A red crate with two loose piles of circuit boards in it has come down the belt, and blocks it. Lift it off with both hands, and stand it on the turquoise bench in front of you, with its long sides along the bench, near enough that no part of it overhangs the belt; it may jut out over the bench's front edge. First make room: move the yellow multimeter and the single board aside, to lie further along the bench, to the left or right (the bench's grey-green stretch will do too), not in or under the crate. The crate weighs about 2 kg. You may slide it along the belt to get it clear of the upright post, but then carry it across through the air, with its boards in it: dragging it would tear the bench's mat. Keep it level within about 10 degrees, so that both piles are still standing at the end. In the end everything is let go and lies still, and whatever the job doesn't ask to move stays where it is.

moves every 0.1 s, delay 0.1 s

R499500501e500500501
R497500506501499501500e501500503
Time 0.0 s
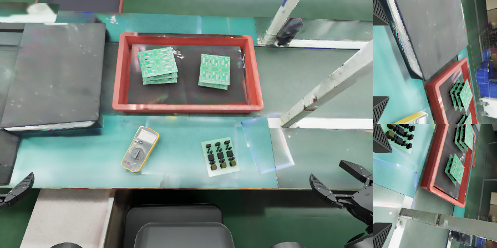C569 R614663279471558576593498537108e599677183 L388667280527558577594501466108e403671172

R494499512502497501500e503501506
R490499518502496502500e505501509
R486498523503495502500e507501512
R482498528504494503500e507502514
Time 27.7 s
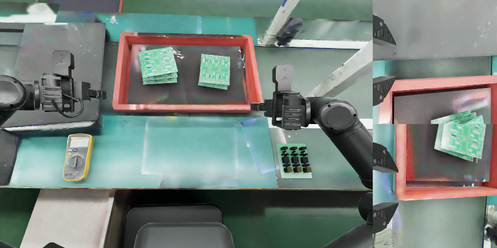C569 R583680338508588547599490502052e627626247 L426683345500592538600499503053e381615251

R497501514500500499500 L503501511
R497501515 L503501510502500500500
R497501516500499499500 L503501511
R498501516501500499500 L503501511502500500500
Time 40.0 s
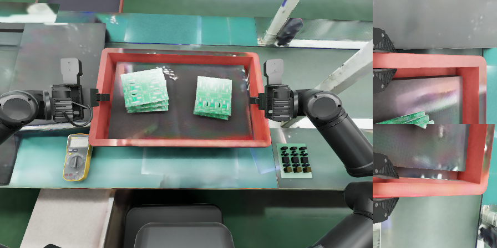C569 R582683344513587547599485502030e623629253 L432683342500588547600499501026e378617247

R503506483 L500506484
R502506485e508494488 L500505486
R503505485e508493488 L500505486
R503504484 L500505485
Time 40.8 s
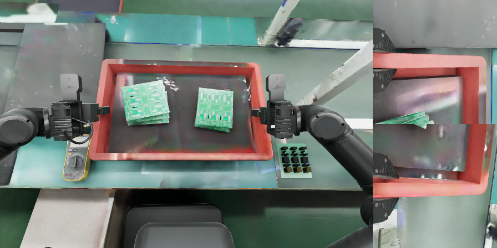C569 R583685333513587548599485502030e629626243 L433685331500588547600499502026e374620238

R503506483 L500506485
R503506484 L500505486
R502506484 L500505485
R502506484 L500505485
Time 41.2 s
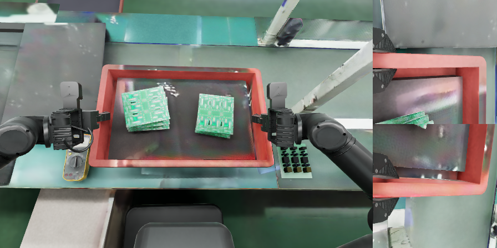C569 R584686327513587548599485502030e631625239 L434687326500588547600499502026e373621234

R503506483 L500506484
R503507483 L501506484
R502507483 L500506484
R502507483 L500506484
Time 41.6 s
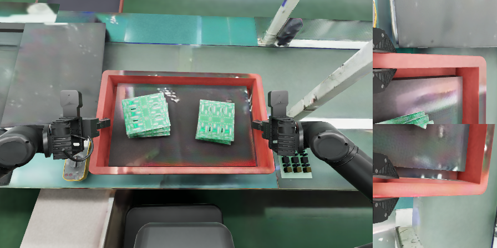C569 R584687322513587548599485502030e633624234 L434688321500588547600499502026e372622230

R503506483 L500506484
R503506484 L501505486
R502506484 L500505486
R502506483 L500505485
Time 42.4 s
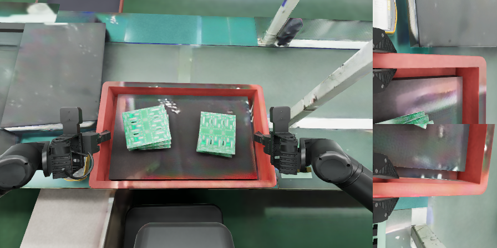C569 R585690311513587548599485502030e636620225 L435690310500588547600499502025e370624222

R502506482 L500506483
R502506483 L500505485
R502506484 L500505485
R502506484 L500505485
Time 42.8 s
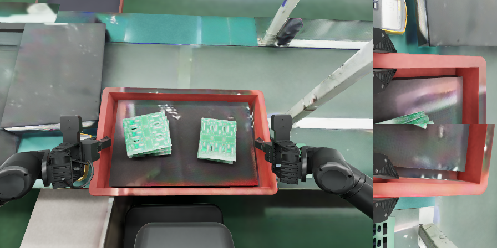C569 R586691305513587548599485502030e637617219 L435691303500588547600499502025e369626216

R502507482 L501506483
R503507482 L501506483
R502507482 L501506483
R502506482 L501506484
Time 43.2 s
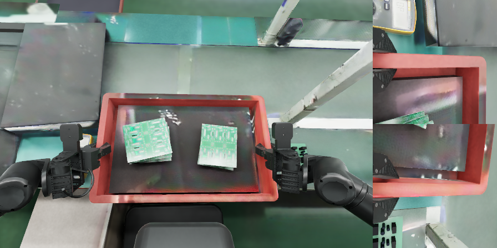C569 R586692300513587548599485502030e637615215 L436693298500588547600499502025e369627212

R502506482 L501506483
R502506483 L500505485
R502507483 L500505485
R502507483 L501506484
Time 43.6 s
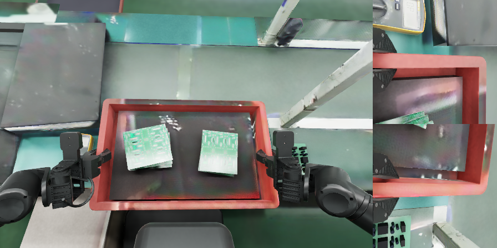C569 R587694294513587548599485502030e637612209 L436694292500588547600499502025e369628206

R502507482 L501506483
R502506483 L501505484
R502506484 L501505485
R502506484 L501505486
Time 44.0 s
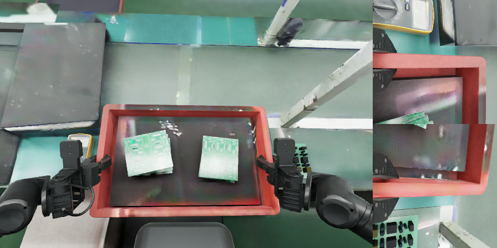C569 R587695289513587548599485502030e636609204 L437695287500588547600499502026e370629201

R502506486 L501505488
R502506488 L500506490
R501507489 L500506490
R501508490 L500506491
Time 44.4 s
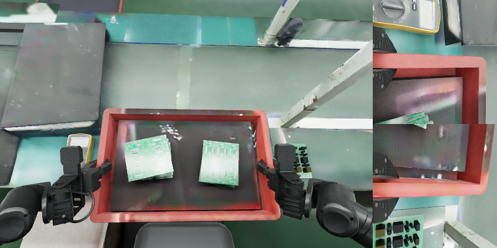C569 R588696286513587548599484502030e636607201 L437696284500588547600499502026e370629198

R502507491 L501506492
R502507492 L501507493
R502507493 L501507494
R501507494 L500507495
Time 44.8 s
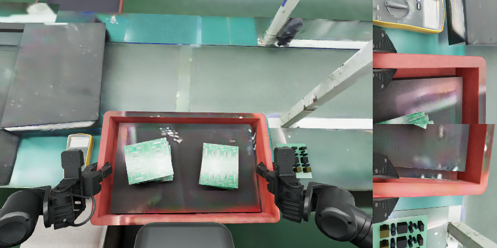C569 R588698284513587548599484502030e636607200 L437698282500588547600499502026e371629196

R501507495 L500506496
R501507495 L500506496
R501506495 L500505496e501505496
R501505496 L500504496e501505496
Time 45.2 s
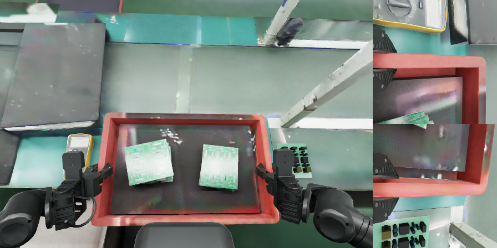C569 R588700283513587548599484502030e636607200 L437700281500588547600499502026e371630195

R501505496 L500504497
R501505497 L500504498
R501505497 L500504498
R501505497 L500504498
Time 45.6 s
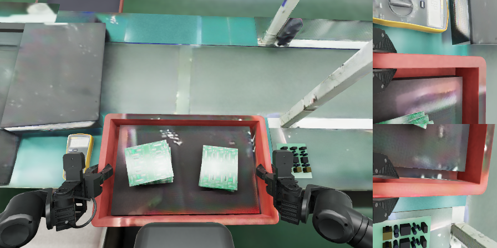C569 R588700282513587548599484502031e636607200 L437701281500588547600499502026e371631194

R502506497 L500505497
R502506497 L500505497
R502506496 L500505497
R501505497 L500505498
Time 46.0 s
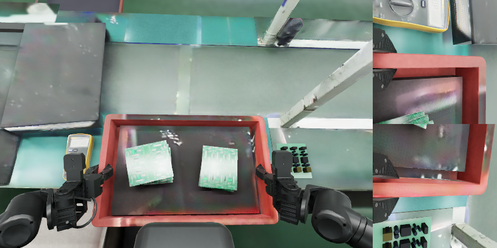C569 R588701282513587548599484502031e636607200 L437702281500588547600499502026e371631194

R501505497 L500505498
R502506497 L500504498
R502506496 L501504497
R502505496 L501504497
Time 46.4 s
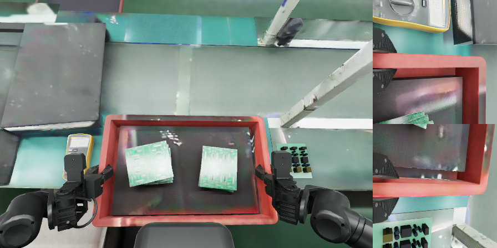C569 R588702282513587548599484502031e636608201 L437703281500588547600499502026e371631194

R502504497 L501503498
R502503497 L500502498
R501503497 L500502498e501504498
R501503497 L500502498
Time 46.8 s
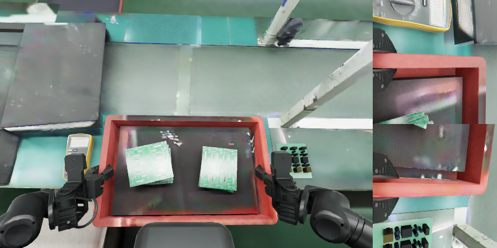C569 R588703282513587548599484502031e636608201 L437703280500588547600499502026e371631194

R501503497 L500502498
R502503497 L500501498
R502502498
R502502499
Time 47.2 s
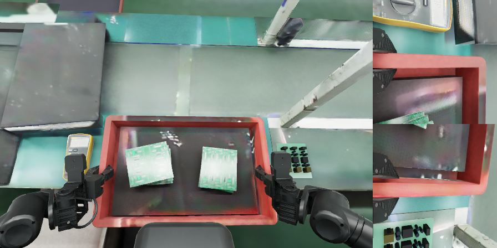C569 R588703282513587547599484502031e636608201 L437703280500589546600499502026e371632194

R502503498 L500502499
R502503498 L500503499
R502503498499501499522 L501502499500501500527
R501503499499501500522 L500502499500501500527
R501502498499501500520 L501502498499501500524
R496503496499500501508 L505505492497501499510
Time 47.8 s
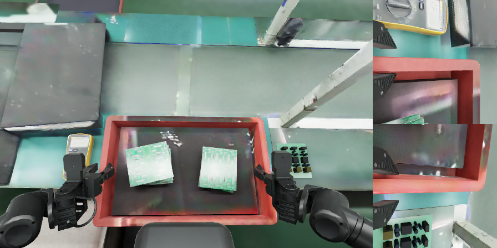C569 R589703282515587548599483501047e636608201 L436703282498587549600500503045e372632194

R496503496 L506505492497502499500
R497503497 L505503494
R497502498 L504502496
R498501499 L502501498
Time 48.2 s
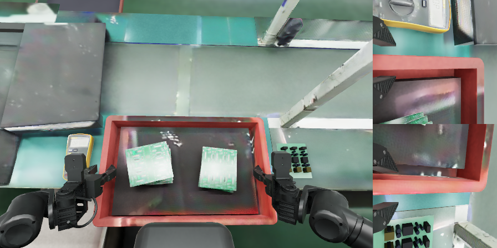C569 R589704282514587547599483501051e636608201 L437704281499588547600500502051e371632194

R498493499 L501493499
R499485500 L501485499
R500473503 L499474502
R500465504 L499467502
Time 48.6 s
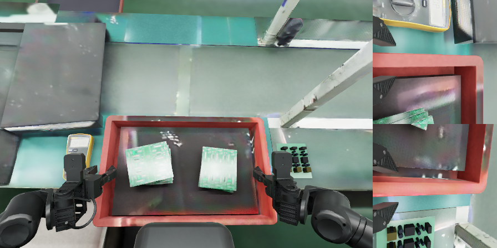C569 R588700280514588546599484501051e636607200 L438700280500589545600499501051e371632194

R501460506 L498462506
R502459508 L498461507
R502465508 L498467507
R503472508 L498474507
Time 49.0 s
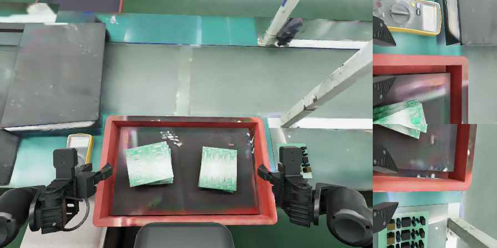C569 R587685281513588546599484501051e634604196 L438685280500589545600499501051e371631195

R503485506 L498486505
R503493504 L498495503
R501498501
R501499501
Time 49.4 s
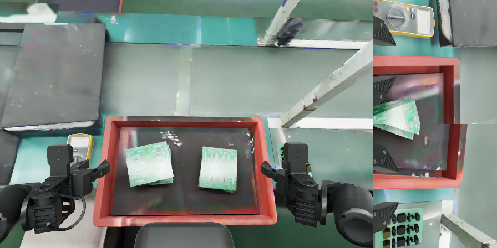C569 R587682282514587547599484501051e634604195 L437682281500589546600499501051e371630196

hold
hold
hold
hold
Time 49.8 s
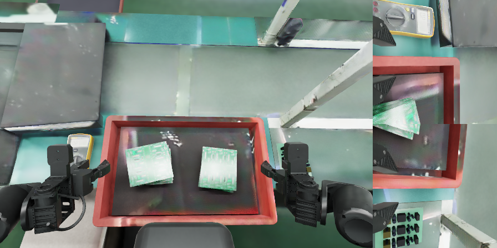C569 R588682282514587547599484501051e634604195 L437682281500589546600500501051e371630196

hold
hold
hold
hold
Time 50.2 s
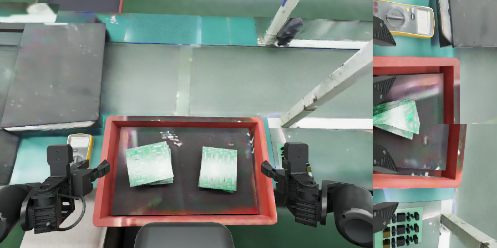C569 R588681283514587547599484501051e634604195 L437682281500589546600500501051e371630196

hold
hold
hold
hold
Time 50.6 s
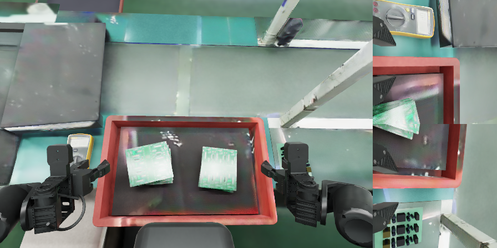C569 R588681283514587547599484501051e634604195 L437682281500589546600500501051e371630196

done
